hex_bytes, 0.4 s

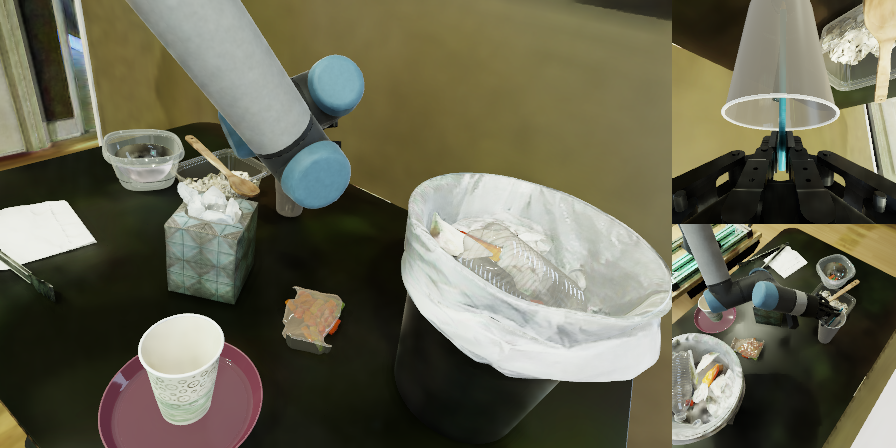R -30 307 807, -19 53 82, -97 0 -23, 7. Camera 507, 8 54 83, 99 -15 0

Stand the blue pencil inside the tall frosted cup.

82B7FB81A800800800FFF
